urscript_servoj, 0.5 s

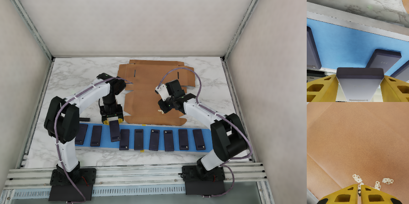R joints 26 89 55 -22 -8 -13, 342 -119 96, 44 35 -83, 63 -77 1, 3. L joints -30 111 87 -83 11 -39, 234 125 96, -35 -3 -94, 16 -99 -3, 46. Camera -157 -26 977, 50 -5 -87, -3 -100 4
servoj([0.4616, 1.5612, 0.9570, -0.3793, -0.1321, -0.2196]) # right
rq_move(247) # right
servoj([-0.5178, 1.9376, 1.5214, -1.4471, 0.1995, -0.6746]) # left
rq_move(130) # left

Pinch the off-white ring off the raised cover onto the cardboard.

servoj([0.3375, 1.6846, 0.8285, -0.1212, -0.2600, -0.3754]) # right
rq_move(255) # right
servoj([-0.5111, 1.9060, 1.3463, -1.3010, 0.1419, -0.4834]) # left
rq_move(255) # left
